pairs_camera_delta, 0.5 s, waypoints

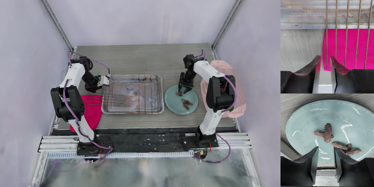R 272 -19 1002, -7 45 89, 96 28 -7, 30. L -286 -23 975, 30 46 84, 0 88 -48, 17. Camera 941, -1 -47 -88

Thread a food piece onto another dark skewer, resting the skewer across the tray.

R: position x=+2 y=+10 z=+19 rotation rx=+0.1 ry=-0.1 rz=+0.8 grip=-1 | L: position x=+0 y=+0 z=+0 rotation rx=+0.1 ry=+0.0 rz=+0.0 grip=+1
